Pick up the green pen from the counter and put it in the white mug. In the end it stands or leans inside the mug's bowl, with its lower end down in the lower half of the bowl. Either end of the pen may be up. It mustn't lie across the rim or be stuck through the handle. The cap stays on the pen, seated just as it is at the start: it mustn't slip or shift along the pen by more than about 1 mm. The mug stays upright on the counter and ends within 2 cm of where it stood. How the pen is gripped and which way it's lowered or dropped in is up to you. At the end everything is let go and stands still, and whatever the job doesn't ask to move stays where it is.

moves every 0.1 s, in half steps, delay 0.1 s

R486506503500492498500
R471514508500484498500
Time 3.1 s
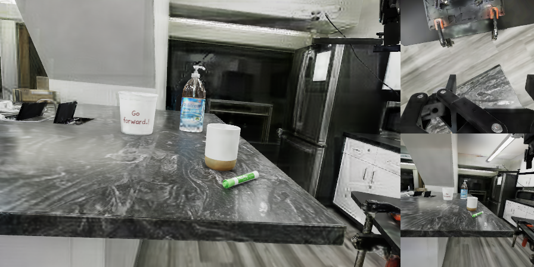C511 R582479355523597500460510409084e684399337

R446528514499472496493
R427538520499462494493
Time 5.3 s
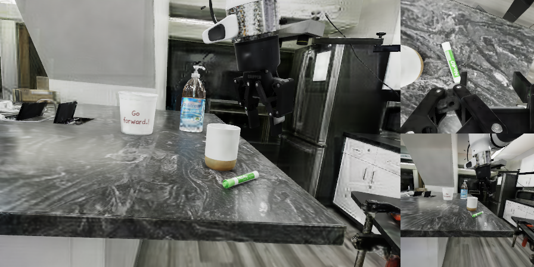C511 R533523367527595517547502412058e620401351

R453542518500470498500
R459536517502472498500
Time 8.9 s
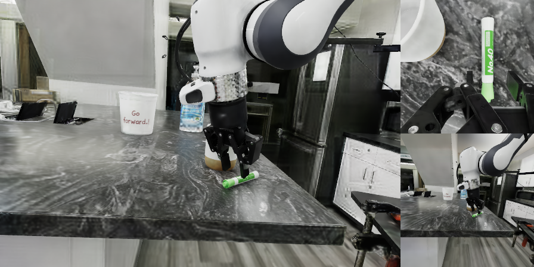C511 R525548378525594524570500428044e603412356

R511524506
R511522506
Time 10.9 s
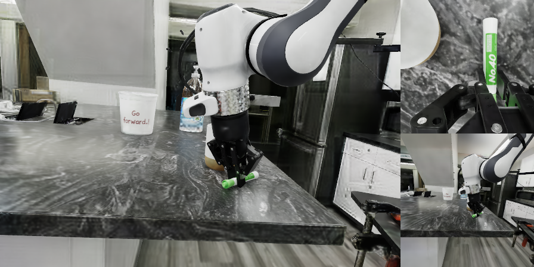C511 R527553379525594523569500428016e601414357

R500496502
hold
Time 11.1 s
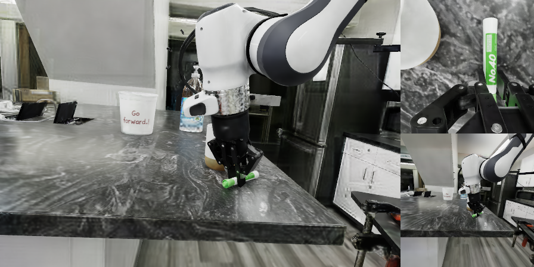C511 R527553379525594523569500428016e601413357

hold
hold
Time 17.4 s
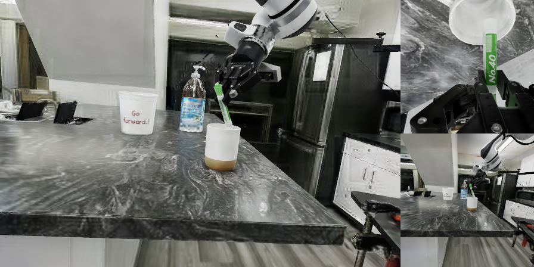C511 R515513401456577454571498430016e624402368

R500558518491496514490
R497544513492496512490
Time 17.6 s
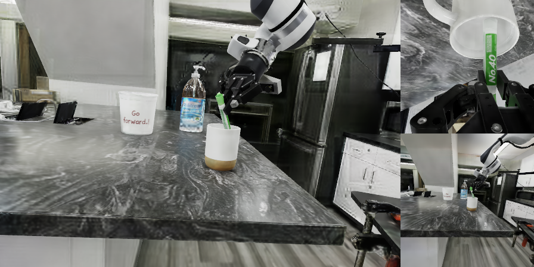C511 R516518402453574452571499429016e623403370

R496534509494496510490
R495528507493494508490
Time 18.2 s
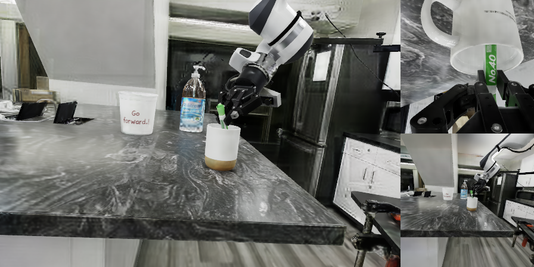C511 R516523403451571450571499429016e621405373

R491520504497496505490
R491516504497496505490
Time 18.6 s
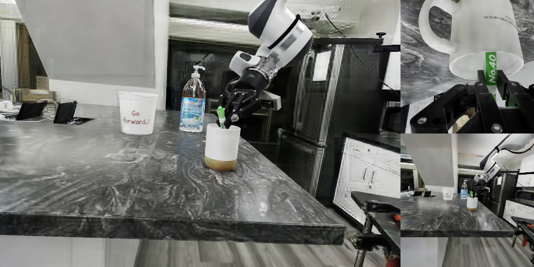C511 R517525403451571449571498429016e620406374

R489508506499496504515
R489508506499496504515
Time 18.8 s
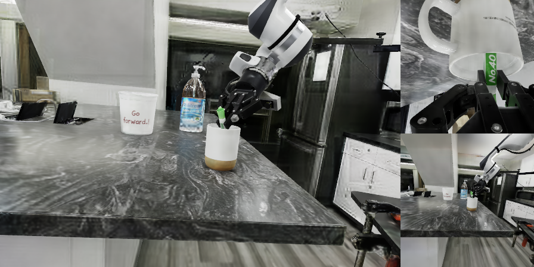C511 R517525403451571449571499430023e620406374

R489506506499496504508
R491506504
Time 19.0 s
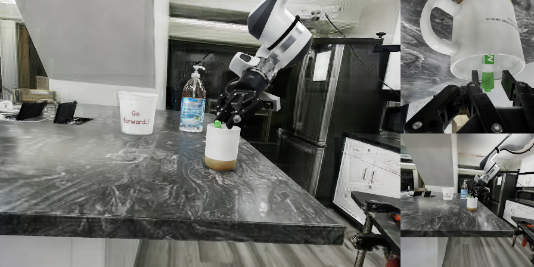C511 R516525404451570449572500430031e619407375

R492502502
R496500499
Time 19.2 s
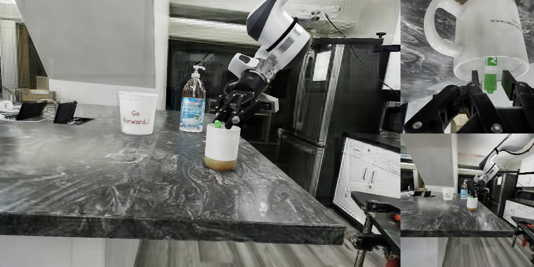C511 R516526404450570448572500431031e619407375

hold
hold
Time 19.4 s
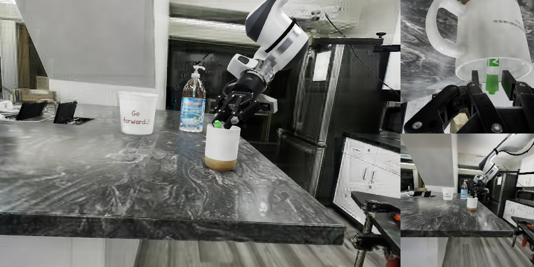C511 R515526404450569448572500431031e618408376

hold
hold
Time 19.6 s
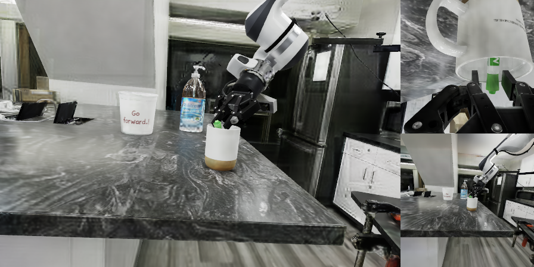C511 R515526404450569448572500431031e618408376

hold
hold
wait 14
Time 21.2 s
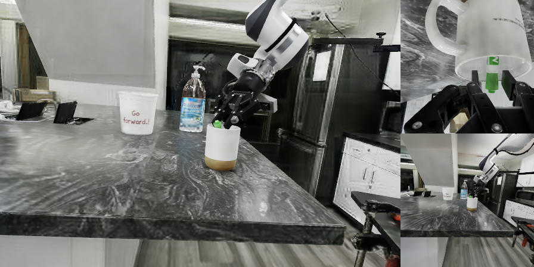C511 R515525404450569448572500431031e619407376

hold
hold
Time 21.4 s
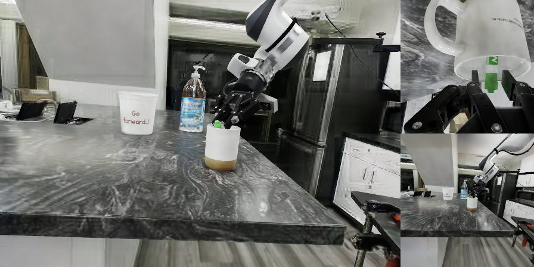C511 R515525404450569448572500431031e619407375

hold
R506482507
R511462514
R521432522500500500519
R529410529500500498519
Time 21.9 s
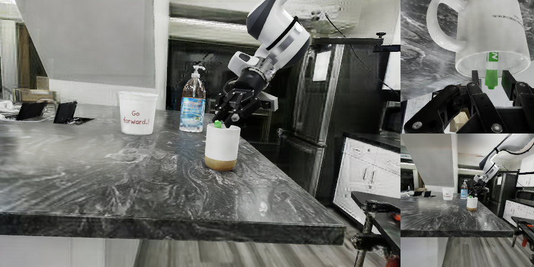C511 R516522405449568448572501431034e621406375

R535402531499500496540
R537404531501500494540
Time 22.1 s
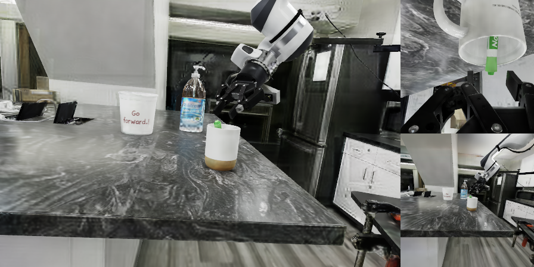C511 R517514407448568448572501431051e624404373

R529436520501500494533
R519468512501498494525
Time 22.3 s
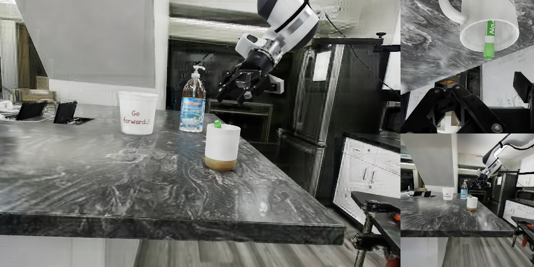C511 R520506410448567448572502430068e627402371

R511496504500498492516
R508512500500498492508
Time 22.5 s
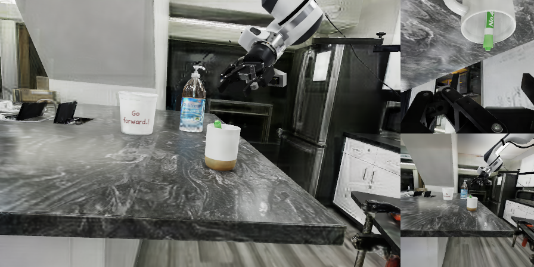C511 R520504410447567448572502430084e628401370

R507514503500498492500
R507512503500498492500
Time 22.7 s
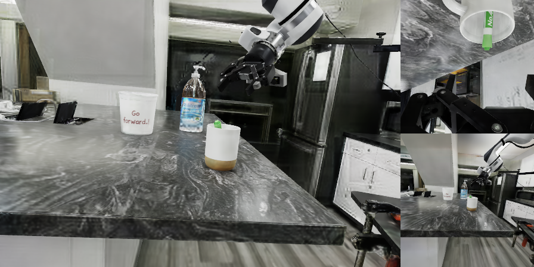C511 R521505410448568448572502431084e628401370

R503510503501498494500
R499506504
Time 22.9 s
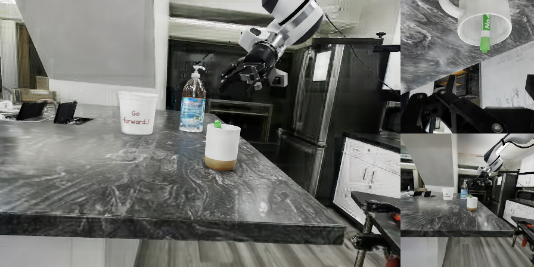C511 R522505409450569448572500431084e628401370

R497504505
R495502503
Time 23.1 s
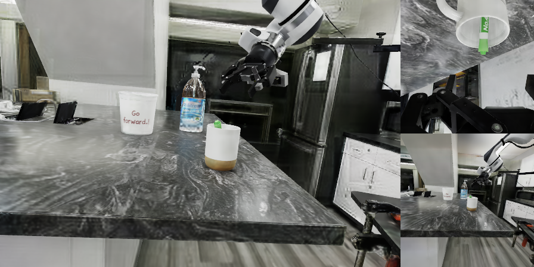C511 R522506410450569448572500431084e628401370

R493502504
R495500503
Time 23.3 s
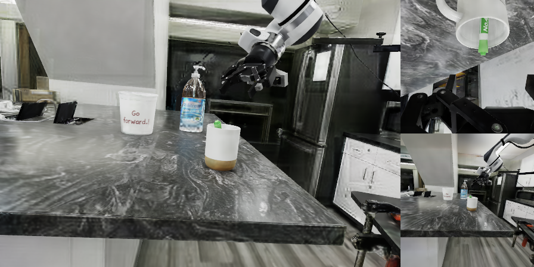C511 R522506410450569448572500431084e628401371

R495500503
hold
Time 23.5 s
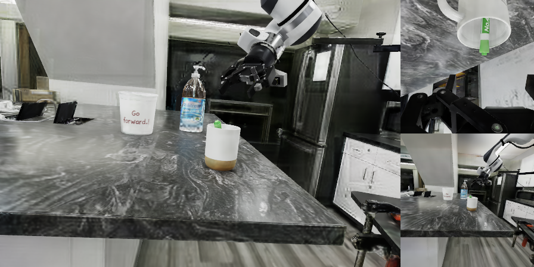C511 R521506410450569448573500431084e628402371

hold
hold
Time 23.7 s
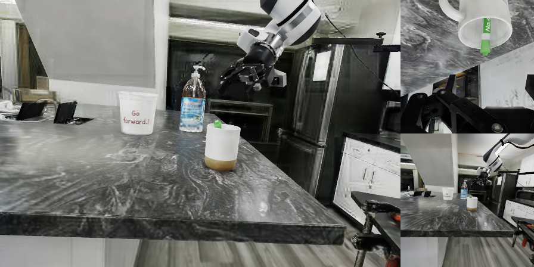C511 R521506410450569447573500431084e628402371

hold
hold
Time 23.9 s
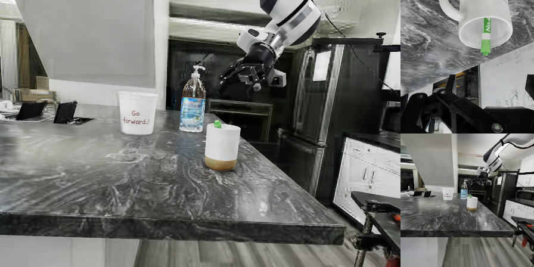C511 R521506410450569447573500431084e628402371

hold
hold
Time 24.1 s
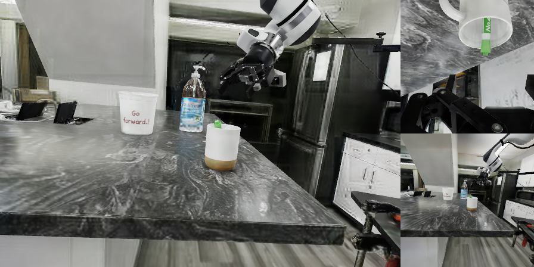C511 R521506410450569447573500431084e628402371

hold
hold
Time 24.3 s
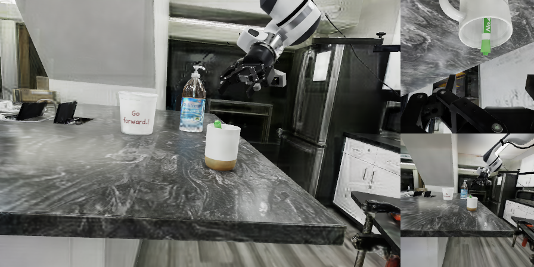C511 R521506410450569447573500431084e628402371

hold
hold
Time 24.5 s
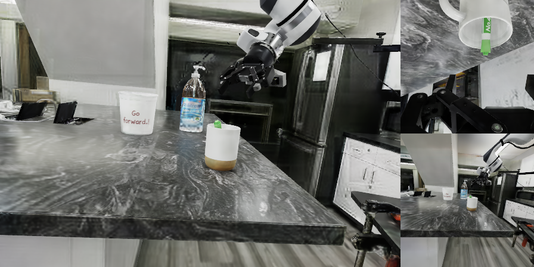C511 R521506410450569447573500431084e628402371

hold
hold
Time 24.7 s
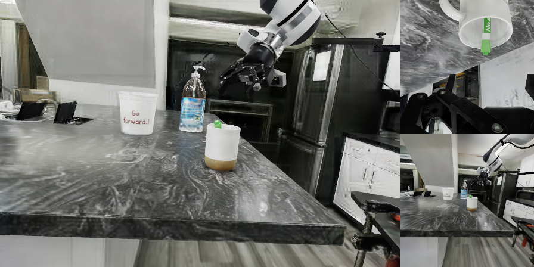C511 R521506410450569447573500431084e628402371

hold
hold
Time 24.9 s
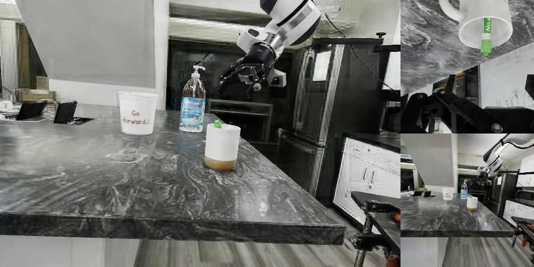C511 R521506410450569447573500431084e628402371

done
